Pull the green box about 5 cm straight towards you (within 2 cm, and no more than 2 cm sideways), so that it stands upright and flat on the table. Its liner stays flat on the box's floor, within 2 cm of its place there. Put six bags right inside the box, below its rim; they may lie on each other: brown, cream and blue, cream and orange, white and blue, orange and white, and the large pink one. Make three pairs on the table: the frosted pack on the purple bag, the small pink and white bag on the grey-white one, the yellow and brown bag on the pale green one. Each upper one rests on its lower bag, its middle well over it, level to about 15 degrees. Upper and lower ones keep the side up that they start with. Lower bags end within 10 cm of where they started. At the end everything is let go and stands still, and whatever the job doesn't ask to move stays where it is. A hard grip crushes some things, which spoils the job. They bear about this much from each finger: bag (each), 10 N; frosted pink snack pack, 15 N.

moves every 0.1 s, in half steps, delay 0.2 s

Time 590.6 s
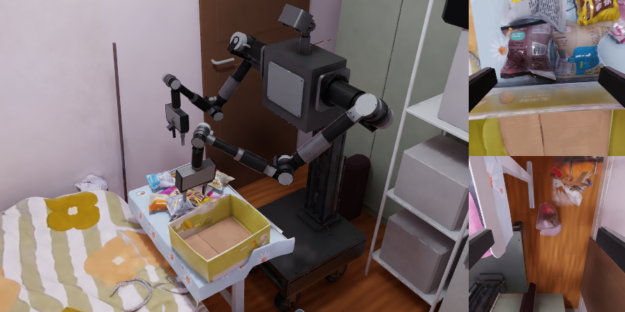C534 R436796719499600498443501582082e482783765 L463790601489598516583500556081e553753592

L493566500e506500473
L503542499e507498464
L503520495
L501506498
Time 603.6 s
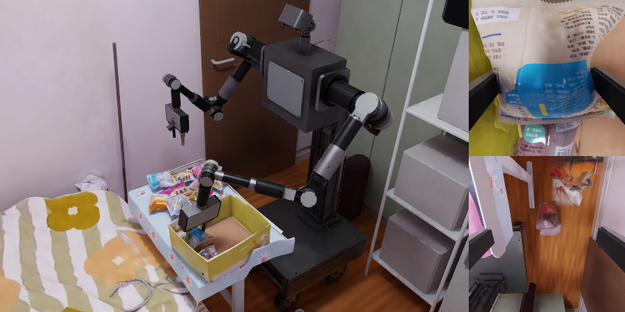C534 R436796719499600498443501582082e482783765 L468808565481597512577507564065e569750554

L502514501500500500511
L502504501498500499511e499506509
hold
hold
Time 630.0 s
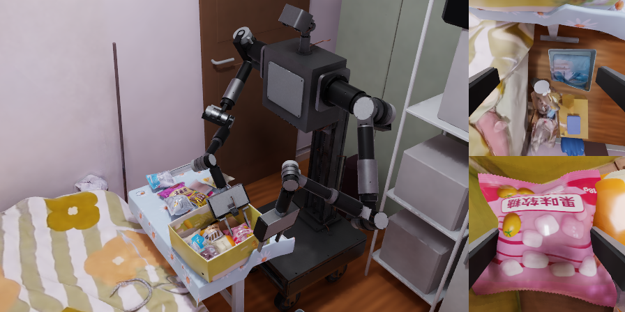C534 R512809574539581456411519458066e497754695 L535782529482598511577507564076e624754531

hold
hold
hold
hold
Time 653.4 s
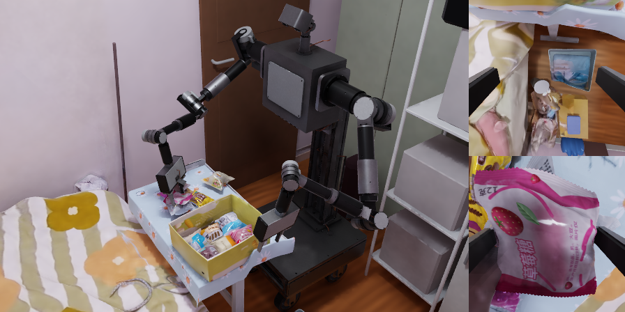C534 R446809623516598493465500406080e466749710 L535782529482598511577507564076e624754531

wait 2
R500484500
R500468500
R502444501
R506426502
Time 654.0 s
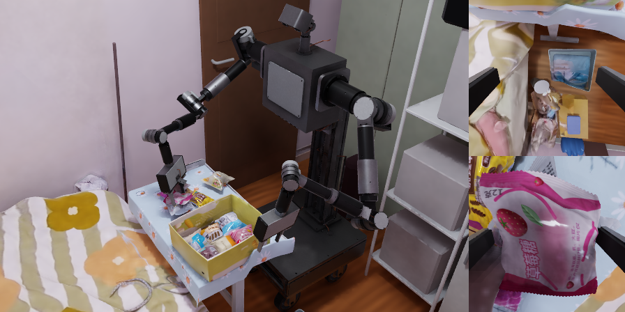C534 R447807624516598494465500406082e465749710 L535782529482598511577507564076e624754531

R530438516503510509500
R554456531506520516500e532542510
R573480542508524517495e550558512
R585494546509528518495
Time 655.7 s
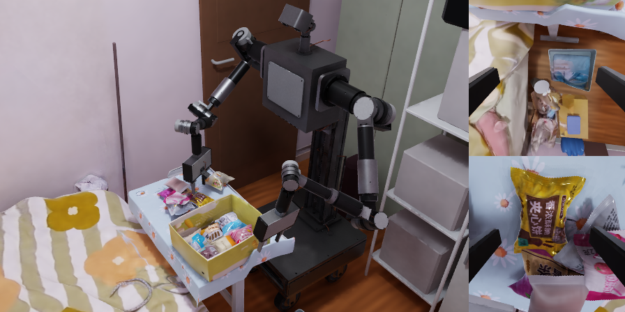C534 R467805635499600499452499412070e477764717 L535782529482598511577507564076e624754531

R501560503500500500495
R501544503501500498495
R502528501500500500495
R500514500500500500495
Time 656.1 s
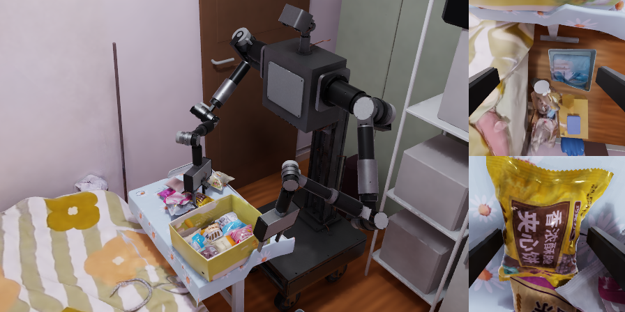C534 R467819635500600499452499412066e479768720 L535782529482598511577507564076e624754531

R500502500500500500495
R499500502500500500495
R500500500500500500495
R500500500500500500495
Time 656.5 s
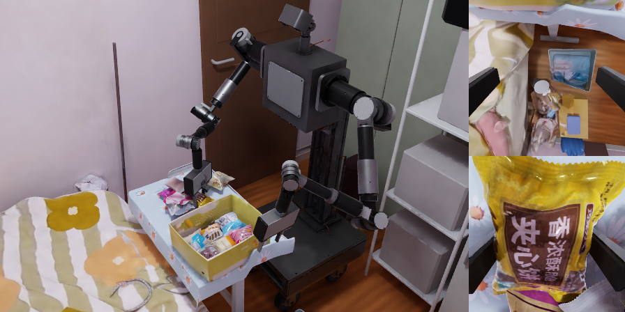C534 R467822635500600500452500412060e480769721 L535782529482598511577507564076e624754531

R500500500500500500495
R500500500500500500495
hold
hold
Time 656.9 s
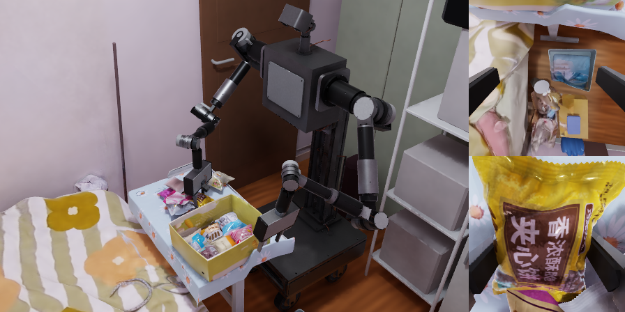C534 R467822635500600500452499412052e480769721 L535782529482598511577507564076e624754531

hold
R500484500
R500468500
R498440499
R498418499
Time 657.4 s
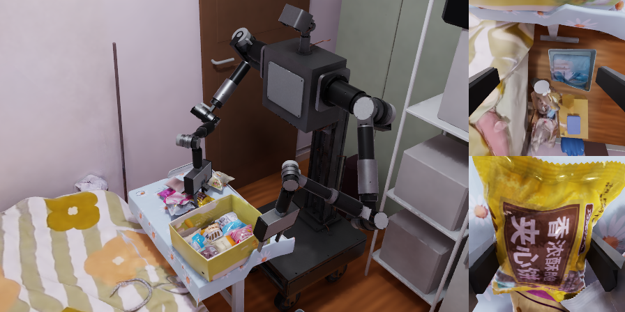C534 R467820636500600500452500412051e479768721 L535782529482598511577507564076e624754531

R498414496
R499418497
R499440497
R498462496
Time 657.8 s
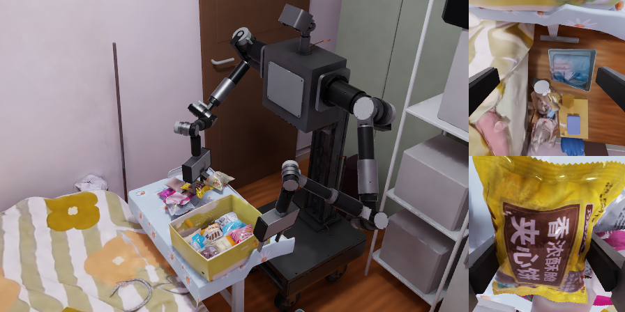C534 R466806637500600501452500412051e476765718 L535782529482598511577507564076e624754531

R498482499
R500496500
hold
hold
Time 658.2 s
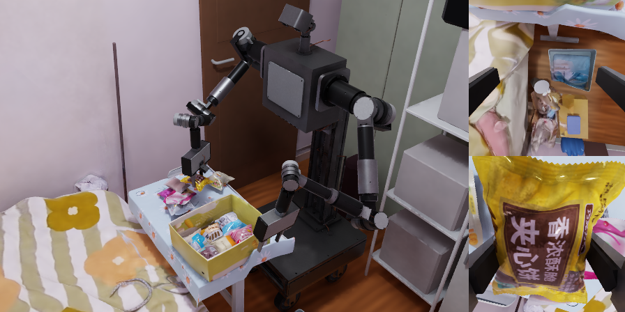C534 R466797636499600500452500412051e474762716 L535782529482598511577507564076e624754531

R510500514
R520502531
R538506557
R554506580
R562508593
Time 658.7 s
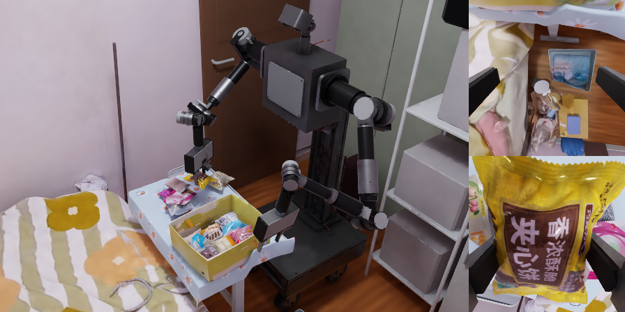C534 R469796639499600499452499412051e475763717 L535782529482598511577507564076e624754531

R568510599
R558512585
R548510569
R528528541
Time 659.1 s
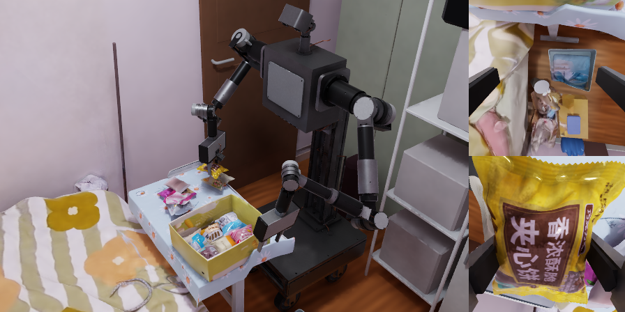C534 R483797660499600499452499412051e481775731 L535782529482598511577507564076e624754531

R510548517
R503542509
R501530506
R502514501
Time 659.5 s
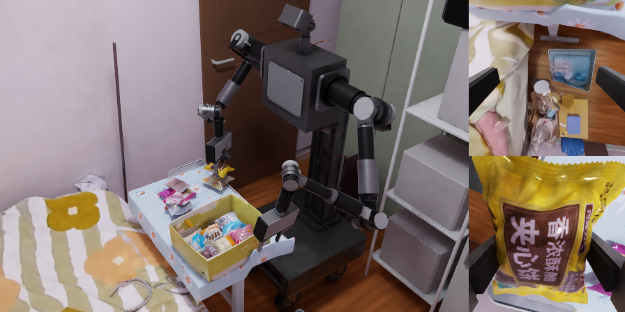C534 R489804667500600499452499412051e485780740 L535782529482598511577507564076e624754531

R502504501
hold
hold
R500500500500500500519
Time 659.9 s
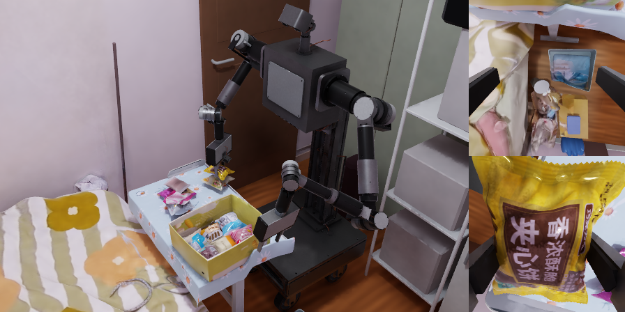C534 R489806668500600499452499412051e486781742 L535782529482598511577507564076e624754531

R500500500500500500519
hold
hold
hold
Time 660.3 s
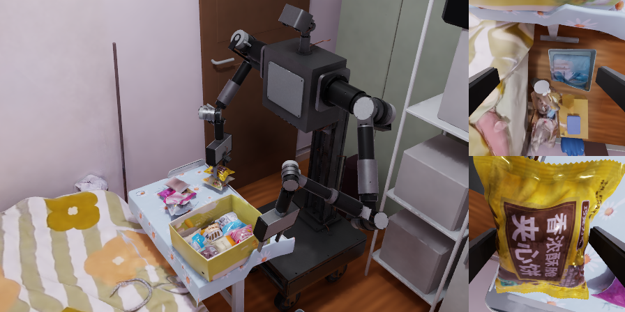C534 R489806668500600499452499412070e486781741 L535782529482598511577507564076e624754531

hold
R500482500
R500464500
R497440505
R490422510
R470438537
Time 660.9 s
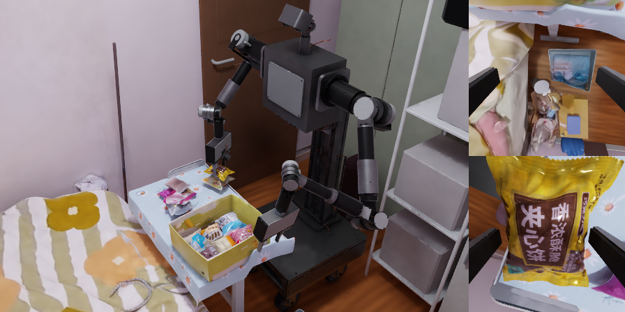C534 R488804669500600500452500412070e485781740 L535782529482598511577507564076e624754531

R450460567
R434472590
R426476602
R426478605
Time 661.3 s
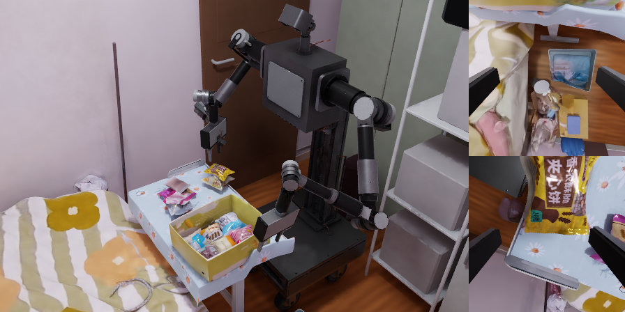C534 R481789679500600499452499412070e478778742 L535782529482598511577507564076e624754531

R425478606
R432480597e450480594
R441484583e454476589
R457488560
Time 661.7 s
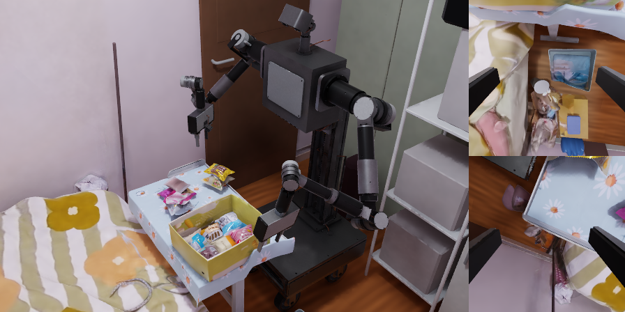C534 R468785699500600499452499412070e470777757 L535782529482598511577507564076e624754531

R473492537
R486496517
R497500505
hold
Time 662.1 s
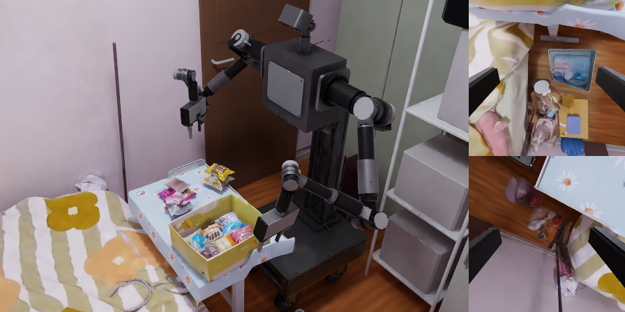C534 R458782712499600499452499412070e463773771 L535782529482598511577507564076e624754531

hold
hold
hold
hold
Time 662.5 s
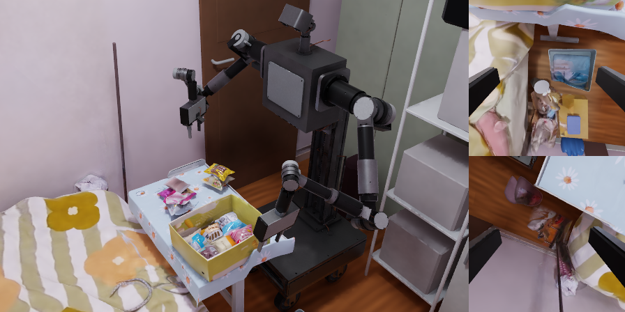C534 R458782713499600499452499413070e463773772 L535782529482598511577507564076e624754531

hold
hold
hold
hold
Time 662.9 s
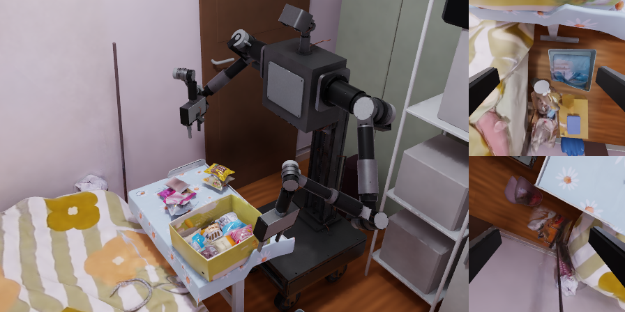C534 R458782713499600499452499413070e463773772 L535782529482598511577507564076e624754531

hold
hold
hold
hold
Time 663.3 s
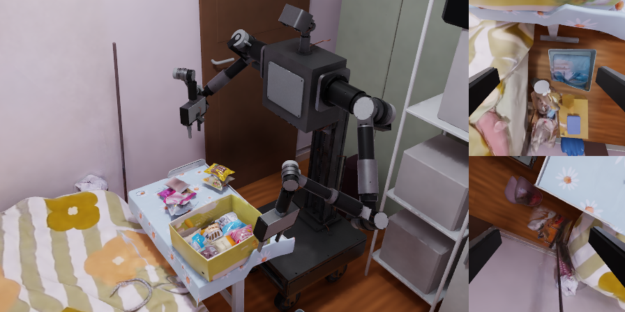C534 R458782713499600499452499413070e463773772 L535782529482598511577507564076e624754531

done
